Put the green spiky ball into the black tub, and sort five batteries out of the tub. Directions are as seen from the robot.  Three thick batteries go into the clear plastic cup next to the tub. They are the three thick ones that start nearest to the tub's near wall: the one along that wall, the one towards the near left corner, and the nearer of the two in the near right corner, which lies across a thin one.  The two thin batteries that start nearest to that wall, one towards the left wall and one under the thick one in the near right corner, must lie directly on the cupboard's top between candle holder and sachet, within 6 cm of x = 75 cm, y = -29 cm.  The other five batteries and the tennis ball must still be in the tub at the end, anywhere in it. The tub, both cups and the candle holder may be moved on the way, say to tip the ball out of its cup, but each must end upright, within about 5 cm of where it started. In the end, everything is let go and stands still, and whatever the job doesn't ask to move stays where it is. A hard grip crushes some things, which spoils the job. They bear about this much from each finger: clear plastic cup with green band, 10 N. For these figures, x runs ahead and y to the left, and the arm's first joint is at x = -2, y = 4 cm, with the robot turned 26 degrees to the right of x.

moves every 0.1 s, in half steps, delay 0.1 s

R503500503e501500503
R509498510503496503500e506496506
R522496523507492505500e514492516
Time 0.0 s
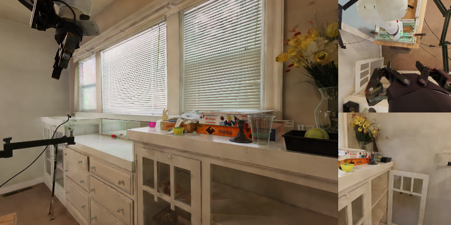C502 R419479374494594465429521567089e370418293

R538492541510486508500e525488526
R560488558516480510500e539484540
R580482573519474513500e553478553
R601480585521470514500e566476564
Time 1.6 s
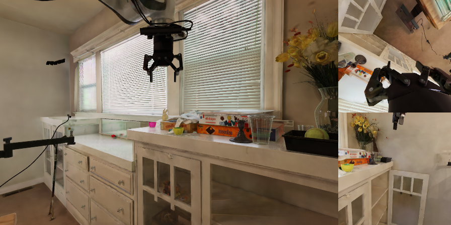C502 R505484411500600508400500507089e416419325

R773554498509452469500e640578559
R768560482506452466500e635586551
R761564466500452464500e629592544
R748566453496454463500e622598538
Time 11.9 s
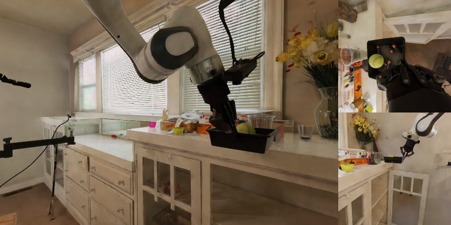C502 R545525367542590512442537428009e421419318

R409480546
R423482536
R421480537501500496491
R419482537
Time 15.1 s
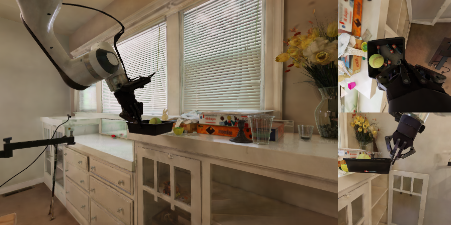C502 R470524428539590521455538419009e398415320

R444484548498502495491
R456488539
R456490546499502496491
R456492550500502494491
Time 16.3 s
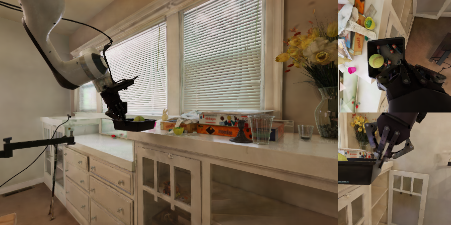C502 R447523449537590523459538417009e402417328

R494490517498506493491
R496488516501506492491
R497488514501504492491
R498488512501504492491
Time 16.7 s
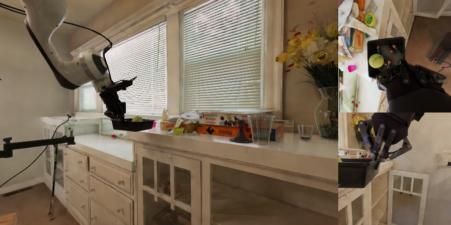C502 R445523452537590523459538417009e404417330

R499488508499504491491
R503488503499506491491
R506488500499506491491
R510488497501506492491
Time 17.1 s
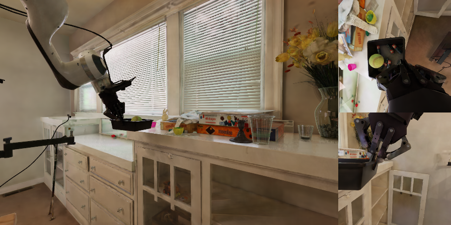C502 R444523454536590523460538416009e404418331

R511488498501506492491
R510488495501506492491
R508490496500506494491
R506492496
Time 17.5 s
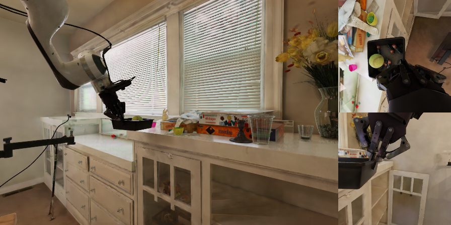C502 R444522454538589523459538417009e404418331

R503494497
R503496497
R503498497
R503498497
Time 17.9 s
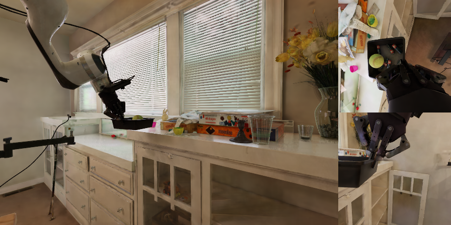C502 R445522454540589522459539418009e404418331

R501498496
hold
hold
hold
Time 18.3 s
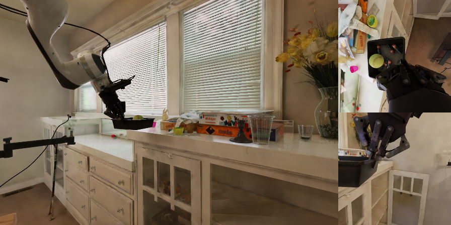C502 R445522454540589522459539418009e404418331

hold
hold
hold
R499502496
R499502496
R499502496
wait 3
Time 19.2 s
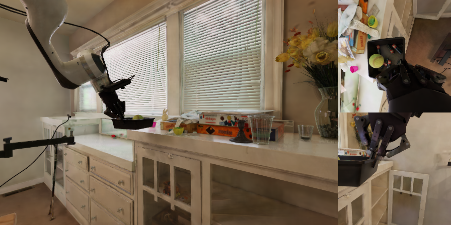C502 R445521453540589522459539418009e404418331

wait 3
R512504515
R523506530
R543512552
R558518574500496500491
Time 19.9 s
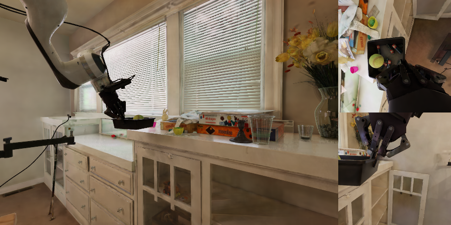C502 R447521453541589522458540418009e405418332

R555522573
R557528582
R560530587
R555526584
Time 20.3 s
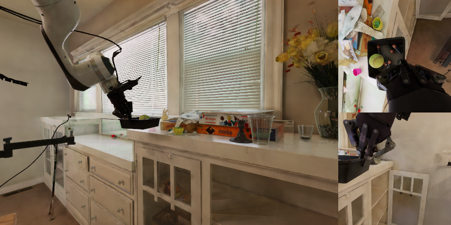C502 R454522460541588523459540418009e410421337

R555524584499496502491
R551524578
R545522569
R538528560
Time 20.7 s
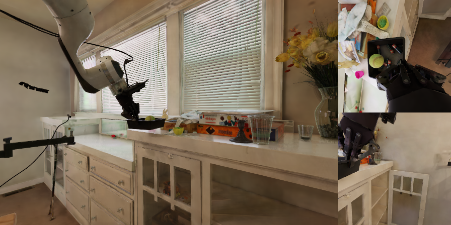C502 R462524469541588523459540418009e417426344

R532530552
R527532544
R523530538
R518524532
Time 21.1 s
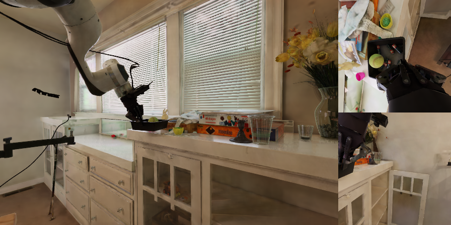C502 R465527473540589523459540418009e421429347

R516524527
R515524524
R515526523
R515528523
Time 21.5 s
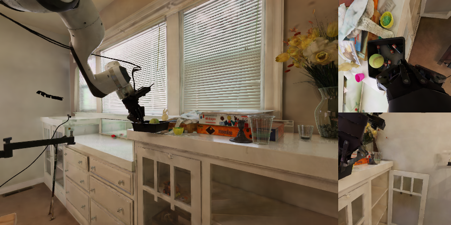C502 R466529474540589523459540418009e422431349

R513526522
R511520523
R507516522
R507512522
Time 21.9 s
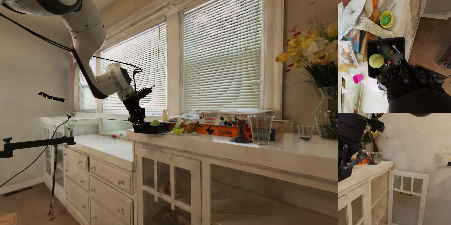C502 R467531474540589522459539418009e423432350

R507512522
R508512520
R507512517
R504510512
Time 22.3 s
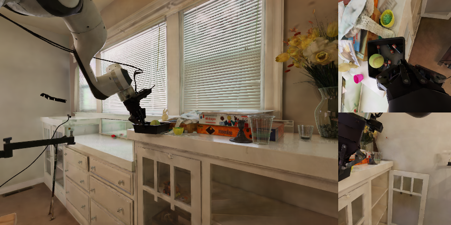C502 R467531476540589523460540417009e423433351

R504506508
R503502503
hold
hold
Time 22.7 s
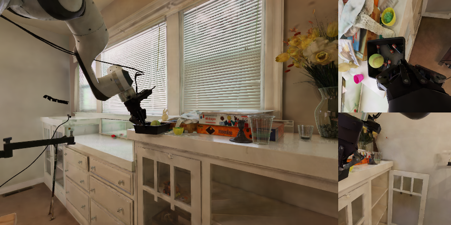C502 R468532477540589523460540417009e424434352

hold
hold
R501502498500500500521
R501502498500500500521
R501502498500500500521
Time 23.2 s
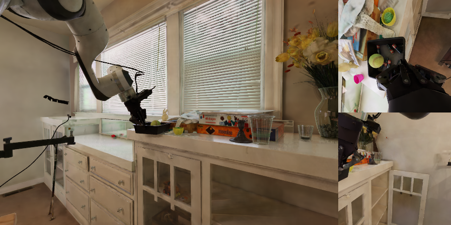C502 R468532477540588523460540417014e424434352

R497506497499500502512
R493508495
R493506495
R493504495
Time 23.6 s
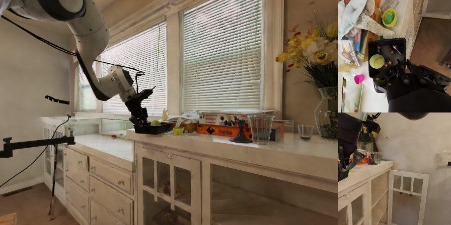C502 R469532477540588523460540417030e424434352

R493502495
R493500495
R493500495
R493500495
R495500496
R495500496
R497498497
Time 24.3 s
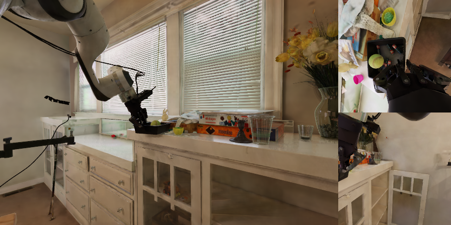C502 R468532477540589523460540417030e424434352

R486474491
R478448484
R475436480501508503500
R480432474501514503500
R492452474504528506500
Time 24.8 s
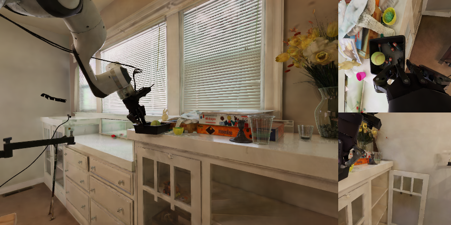C502 R465527477539589524459540418030e422432351

R504472478505540508500
R510490484509552512500
R513498492508556513500
R517496500510558514500
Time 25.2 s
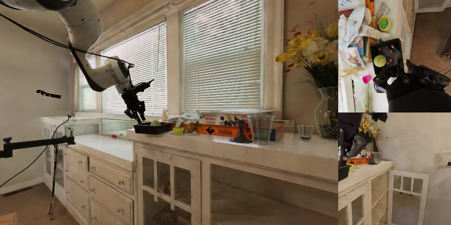C502 R464523474538590519441540430030e420430349

R519496507510560514500
R519498511512560515500
R518502515512560515500
R520504516512560515500
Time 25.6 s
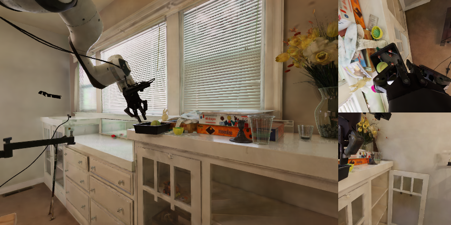C502 R466521473536592514422538451030e420431350

R520504516510560514500
R520502516510560514500
R519502518510560514500
R519502518510560512500
